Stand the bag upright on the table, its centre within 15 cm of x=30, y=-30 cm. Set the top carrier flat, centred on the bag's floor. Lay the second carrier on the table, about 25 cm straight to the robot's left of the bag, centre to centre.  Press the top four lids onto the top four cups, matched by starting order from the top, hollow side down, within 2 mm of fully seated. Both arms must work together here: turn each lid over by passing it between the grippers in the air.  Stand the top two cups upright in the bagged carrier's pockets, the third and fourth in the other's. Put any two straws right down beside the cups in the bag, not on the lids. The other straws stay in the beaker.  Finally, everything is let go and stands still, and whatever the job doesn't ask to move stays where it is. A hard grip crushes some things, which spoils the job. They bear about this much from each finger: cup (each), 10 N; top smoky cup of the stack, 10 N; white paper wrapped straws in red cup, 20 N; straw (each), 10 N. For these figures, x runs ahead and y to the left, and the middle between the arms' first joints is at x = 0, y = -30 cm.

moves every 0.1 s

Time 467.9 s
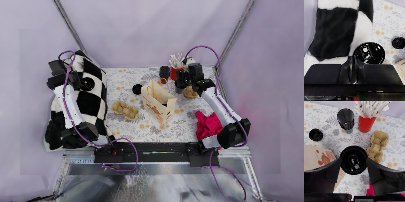C560 R547678390480556580597503523068 L388663376478571567595500531008

R527544451510496500490
R521544453512496500490
R516547454512496501490
R507543468507495500490
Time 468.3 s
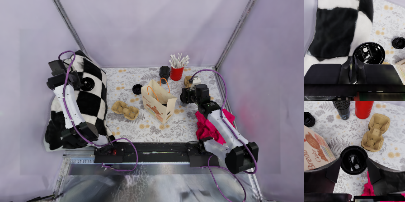C560 R555694372479552583597501524068 L388663376478571567595500531008

R502539482502496499490
R498532497498497498490
R497535501494497497490
R498534500493498497490
